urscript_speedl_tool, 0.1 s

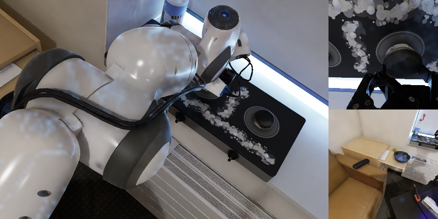R 293 751 664, 23 92 31, -81 0 59, 74. Camera 885, 15 82 56, 98 -18 0

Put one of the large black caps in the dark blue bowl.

speedl(in_tool([0.097, 0.103, -0.078, 0.00, 0.00, 0.00]), a=5)
rq_move(160)
